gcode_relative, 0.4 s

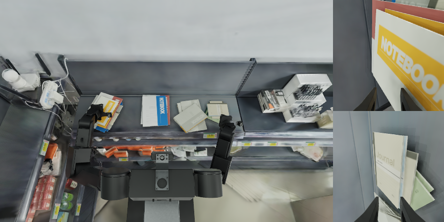R 475 -408 77, 83 0 -56, -56 0 -83, 26. L 533 405 104, 82 -14 -56, -55 11 -83, 29. Camera -149 4 1238, 50 -3 -87, -1 -100 3

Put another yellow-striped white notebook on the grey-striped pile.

T1 G91 G1 X0.0 Y0.0 Z0.0 A0.0 B0.0 C0.0 S26.2
T2 G91 G1 X-10.7 Y3.6 Z-1.4 A0.0 B0.0 C0.0 S30.3
